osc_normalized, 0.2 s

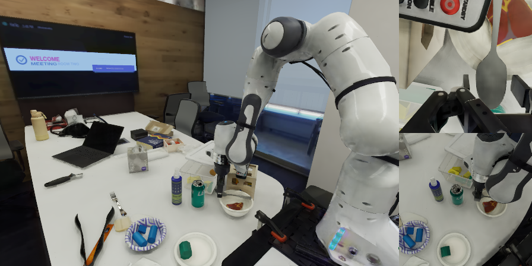R 479 -8 75, 2 -1 -100, -64 77 -2, 55. Camera -35 584 637, 71 -63 -33, -66 -75 2

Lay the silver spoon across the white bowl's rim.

[-0.003, -0.002, 0.096, 0.000, 0.000, 0.000, -0.24]
